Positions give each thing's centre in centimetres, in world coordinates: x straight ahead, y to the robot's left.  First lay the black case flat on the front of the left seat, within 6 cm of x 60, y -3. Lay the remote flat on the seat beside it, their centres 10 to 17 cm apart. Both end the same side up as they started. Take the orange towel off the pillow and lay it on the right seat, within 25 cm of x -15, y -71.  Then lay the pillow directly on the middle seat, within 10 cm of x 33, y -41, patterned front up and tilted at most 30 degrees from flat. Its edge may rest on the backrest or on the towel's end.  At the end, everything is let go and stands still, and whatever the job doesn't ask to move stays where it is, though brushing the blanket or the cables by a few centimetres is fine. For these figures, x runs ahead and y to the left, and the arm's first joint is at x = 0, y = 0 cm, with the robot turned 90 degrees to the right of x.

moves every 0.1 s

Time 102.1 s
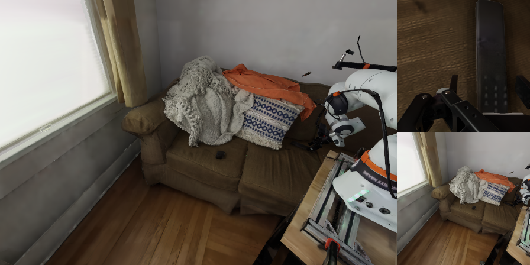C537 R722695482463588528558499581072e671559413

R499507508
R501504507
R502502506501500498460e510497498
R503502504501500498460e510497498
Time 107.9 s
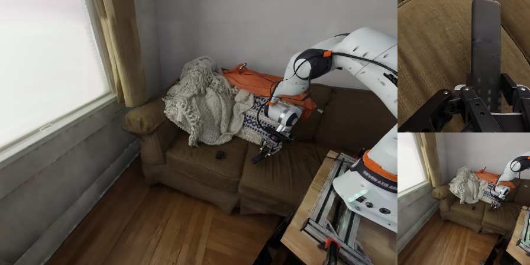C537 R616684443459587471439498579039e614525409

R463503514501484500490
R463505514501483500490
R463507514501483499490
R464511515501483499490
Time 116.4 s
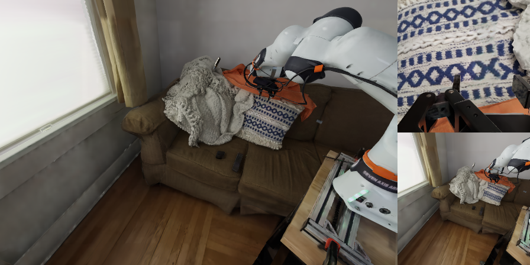C537 R626611520517595527433491574067e593516390

R542414553526515500500e501496499
R528437537520511501500e499499499
R517460524515508501500e498501498
R508481512509504501500
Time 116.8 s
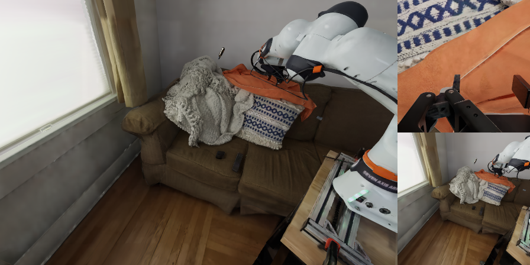C537 R636591531521588542442477578067e594514390

R501496506505502500500
R499501503503501500500
R499501502503501500500
R500499503503501501500
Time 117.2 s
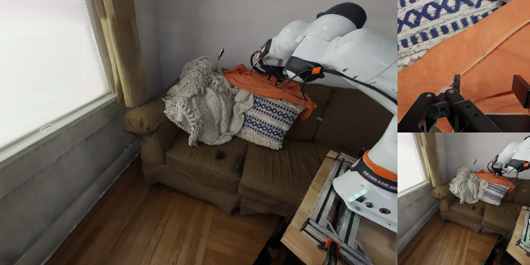C537 R635591532522587543442476578067e593515390

R501498502
R502498501
R501499499
R501500499
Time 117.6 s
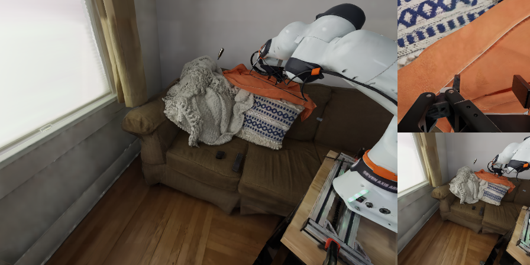C537 R636591532521587545443474578067e593515390

R501500498
R501501498
R501501498
hold
hold
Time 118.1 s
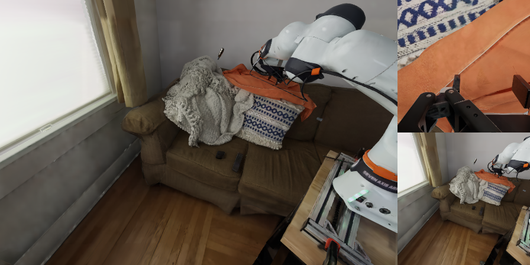C537 R636591532522587545444474578067e593515390

hold
hold
hold
hold
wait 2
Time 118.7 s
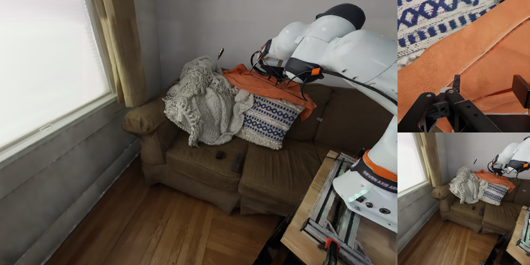C537 R636591532522587545443474578067e593515390

hold
R501509504
R503519508
R504526512
R507529515
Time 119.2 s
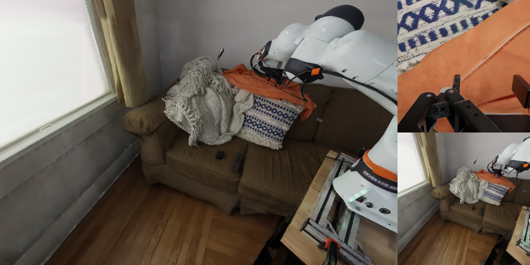C537 R636595532521587544443474578067e594516391

R507527517
R505521517
R503518517
R502515516
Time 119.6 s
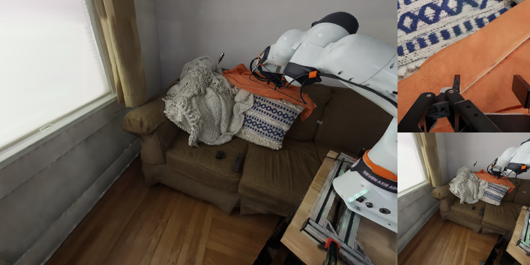C537 R638601534521587544443474578067e595520394

R501514515
R501513515
R502513514
R502514514
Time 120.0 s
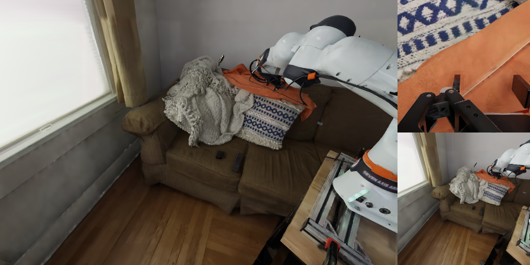C537 R638603535521587544443474578067e596522395

R502513513
R501510512501500500460
R501508511501500500460
R500506510500500500460
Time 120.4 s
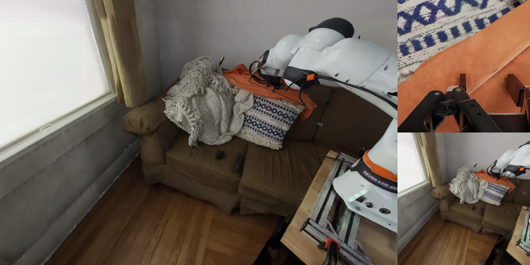C537 R638605536521587545443474578049e596523396

R500506509500500500460
R501507509500500500460
R502507508500500500465
R503508507500501500475
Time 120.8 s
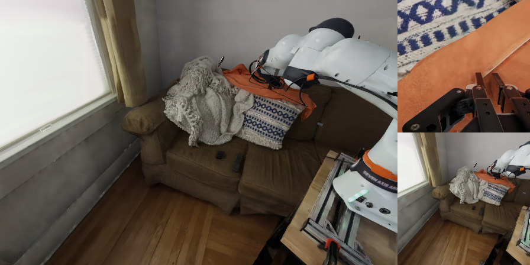C537 R638604537521587546442473577014e597523396

R503508505499501500484
R504509504499501500489
R504508504499501500490
R504508504499501500490
R504508504
R504508504
R504508504
R504508504
R504508504
R504508504
R504508504
R504508504
R504508504
R504508504
R504508504
R504508504
R504508504
R504508504
R504508504
R504508504
R504507504
R504507504499501500540
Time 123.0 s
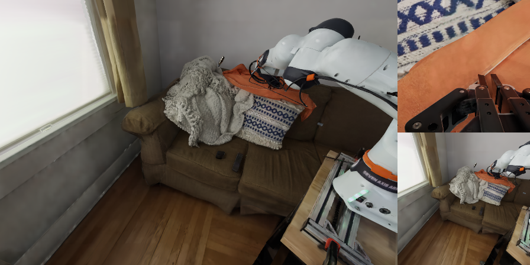C537 R638604537521587546442473577012e597523397

R504507504499501500540
R504508503499501500538
R505509502499501499529
R506509500499502499520
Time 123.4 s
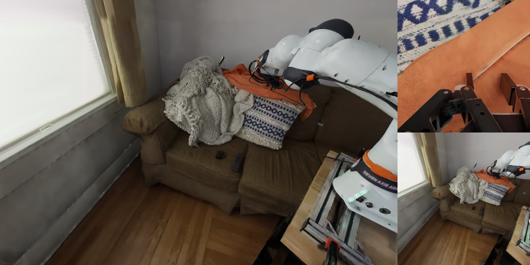C537 R637604539520586546442473577043e597524397

R506509499499502499512
R506508498
R505507498
R505506498
R505506498
R505506498
R505506498
R505506498
R505506498
R506508499
R506510500
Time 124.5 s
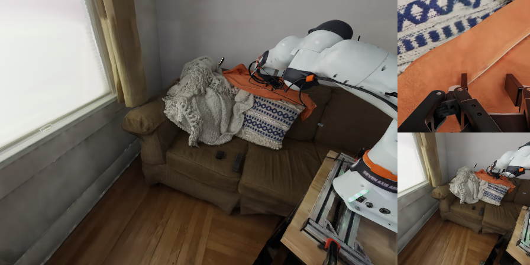C537 R637605539521586546442473577051e597524397

R506510500499501500460
R506510500499501500460
R506509501499501500460
R505507500499501500462
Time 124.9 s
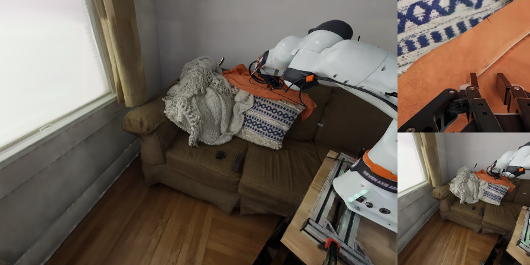C537 R638605538521587545442473577025e597524397

R505508501500501500471
R503506498500501500481
R501502496501501500487e498499498
R501502496501500500487
R501502496501500500487
R501502496
R501502496
R501502496
R501502496
R501502496
R501502496
R501502496
R501502496
R501502496
R501502496
R501502496
R501502496
R501502496
R501502496
R501502496
R501502496
R501502496
R504492487
R507482478503499500490
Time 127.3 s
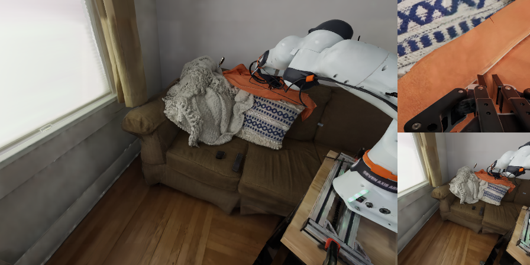C537 R638605537521587545443473578013e597523396

R515471460505500500490
R523461443507501500490
R528463433506502500490
R530470429505503501490
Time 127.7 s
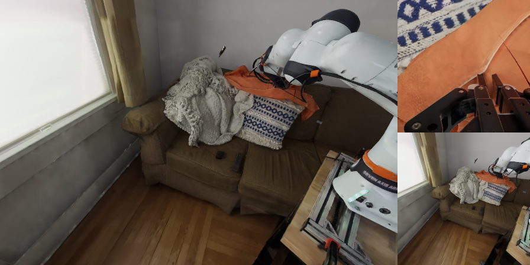C537 R644597530522582552444467576013e593517390

R529478429504504501490
R520484443502503502490
R519487447502504501490
R521488449503504500490
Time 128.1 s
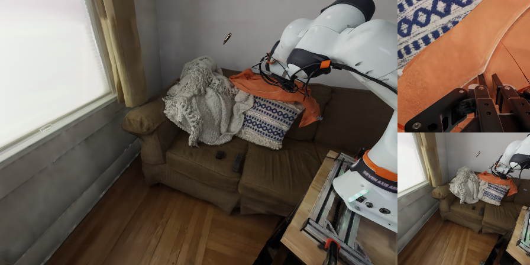C537 R651596517524581554448464577012e590509383

R526489447504505500490
R520490454502504500490
R520494453501504500490
R520496453500505500490
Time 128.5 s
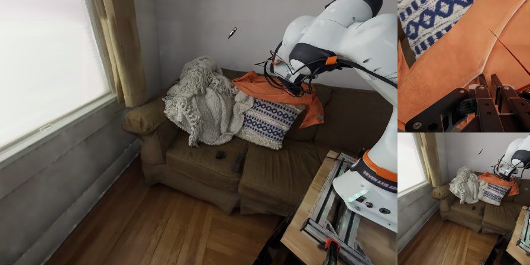C537 R659596507529579555451463579011e589506380

R524499449501506499490
R518498457500505500490
R519501456499505499490
R520503456499506499490
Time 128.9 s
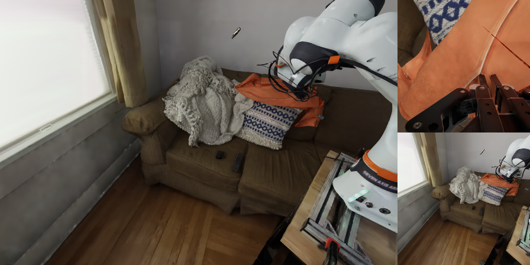C537 R666598499534578553455464582010e588506378

R524506453498507499490
R519504459499506499490
R521506459498507499490
R523508457498508499490
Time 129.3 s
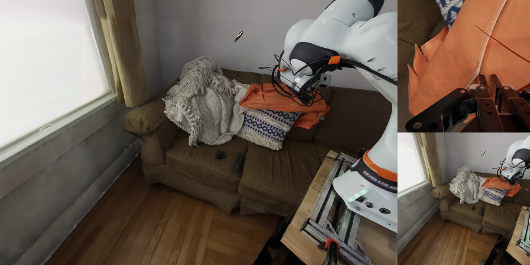C537 R674602490539578549459467585010e588506378

R527511454497509498490
R523508460498508499490
R526509461498509499490
R529510461498510499490
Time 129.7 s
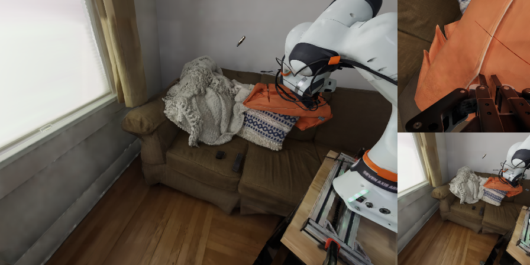C537 R680606482543579544464470588010e587507378

R534512458498512498490
R528508465498509498490
R529508466498509498490
R531509465499510499490
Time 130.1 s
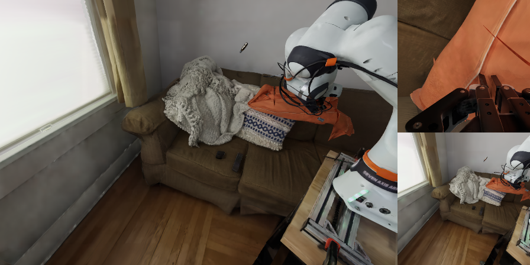C537 R688611474547580538471474592010e588509380

R535510461498511500490
R529507467499509500490
R531507466499509500490
R532508466499510501490
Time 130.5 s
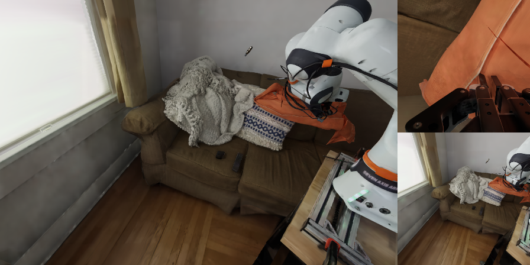C537 R697615467550580533479475594010e590511384

R537509463498510501490
R530506468498508501490
R533505469498507502490
R534505469498507502490
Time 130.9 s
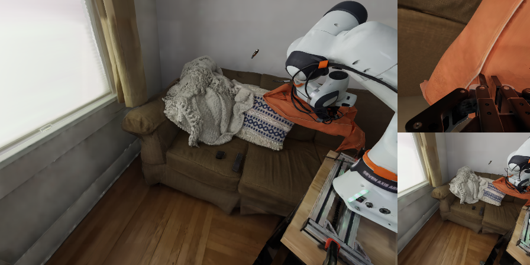C537 R706619459551582527488476596010e592513388

R538506468498507502490
R530502475499506501490
R534501477499506500490
R537500478500506500490
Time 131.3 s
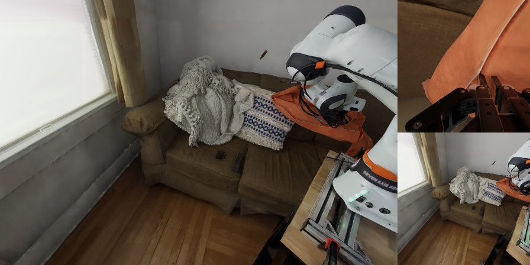C537 R715623452551583521494479598010e596515393

R542501478500507500490
R535498484500506499490
R538498488500505498490
R540498491499505497490
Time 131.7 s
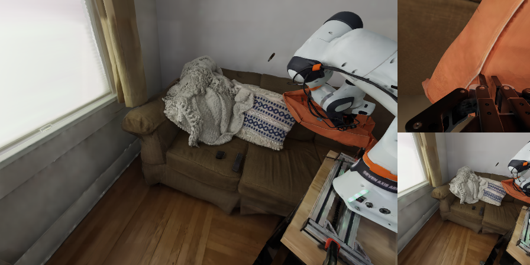C537 R726625446552584517500481598011e601519399

R545499490499505496490
R537497493499504497490
R540497495499503496490
R542496498498503495490
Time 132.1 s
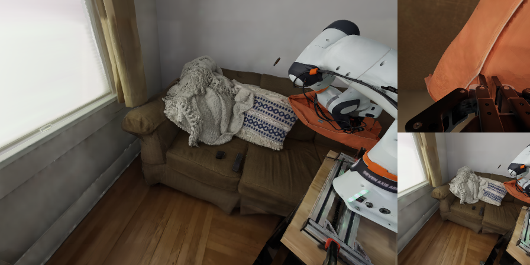C537 R737628443554583512504483599011e607524404

R547496499498503494490
R538495500498502494490
R541495502497502494490
R543494504497501493490
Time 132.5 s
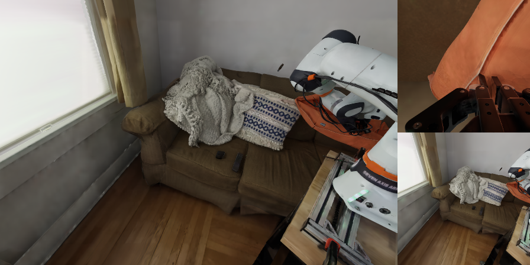C537 R749630442558581509505486599011e613531409

R548494505496502492490
R539492505498502493490
R542491507498502492490
R544490510498502491490
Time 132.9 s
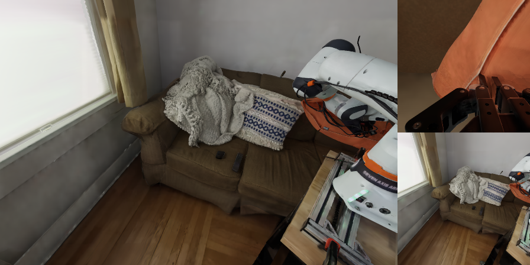C537 R760633442561579505505490599011e621537413

R549490513498503490490e533514512
R541487512499503491490e529505510
R543488514500503492490
R544490516500503492490
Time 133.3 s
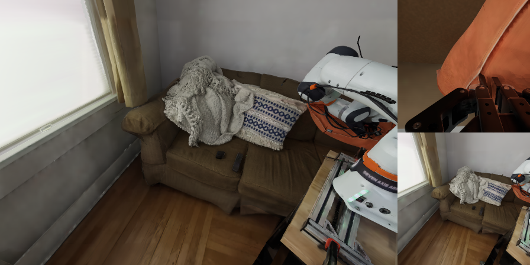C537 R771635443565576501506494600011e630543416

R548491518500503492490
R539489516501502492490e532503506
R540494511501504493490e534504505
R540499507501505494490
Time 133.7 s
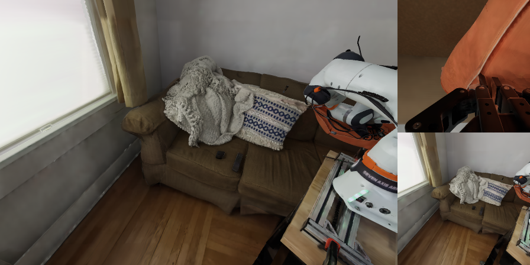C537 R782638444567574497508496600011e640547417

R541503505501506496490
R533507494500507497490e532506501
R523512481499508499490e526502501
R514513475499509500490
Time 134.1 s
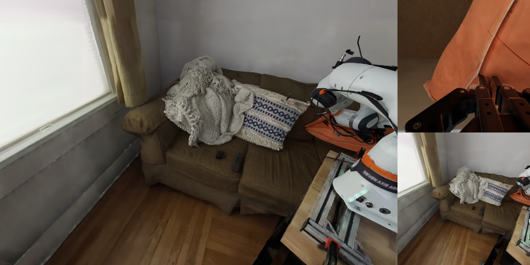C537 R791646439566575491516498599011e650550418

R505510472500508501490
R500508470499508501490e510488501
R495507468498507502490e509483502
R493505465497507503490
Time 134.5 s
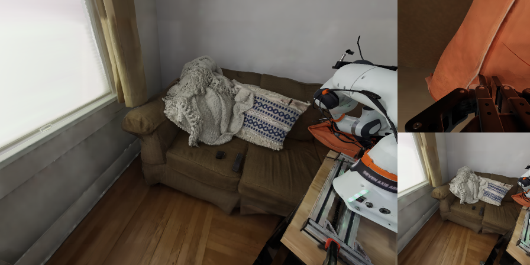C537 R791655429562577484523501597011e655552417

R490503463498507504490
R488501464498506504490
R489494476498504503490
R487493479498503504490e505470503
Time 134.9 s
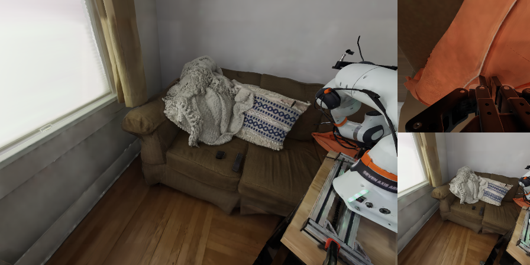C537 R789662419557579479529505596011e657552417

R487491481498502504490e506469503
R487493480498503504490
R489491481498503504490
R490491482498502503490e507473502
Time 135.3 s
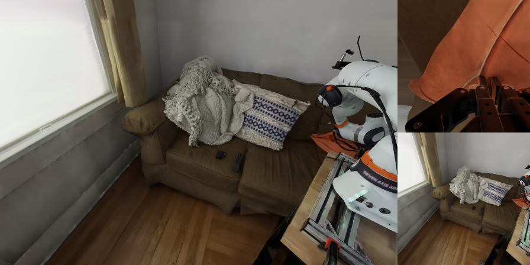C537 R787664414554581477530507595010e659550417

R491490484498502503490e506473502
R490489486498502503490
R491488488498502503490
R491487489
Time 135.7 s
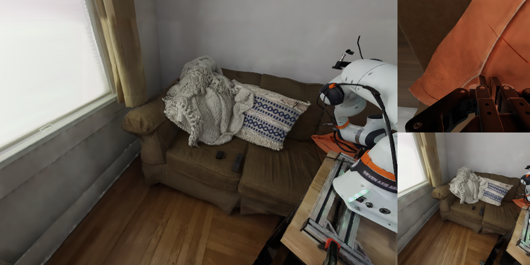C537 R786666411552582475531509595010e661549417

R491488489
R490488488498501502490e504475502
R491487489e504475502
R493485492499501502525
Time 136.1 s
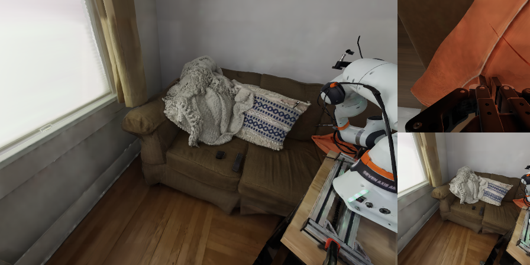C537 R785668409551582473531511594011e662548417

R494484494500501501525
R494484496500501501524
R494485498500501501515
R492486500500500501507
